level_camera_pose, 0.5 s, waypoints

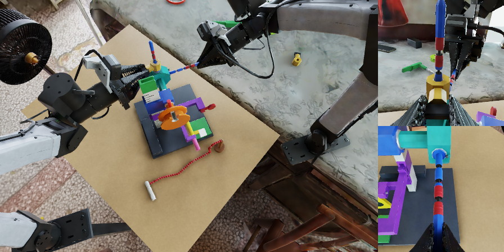R 21 549 404, -81 50 -31, -35 3 94, 8. L -125 486 339, 79 3 61, 61 -4 -79, 21. Camera 709, -2 93 37, 100 2 0
R505637351419550469465503594008 L469622335579503561561496421021

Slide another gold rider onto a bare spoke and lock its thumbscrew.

R505637351419549469465502594005 L469622334580503560560498420018
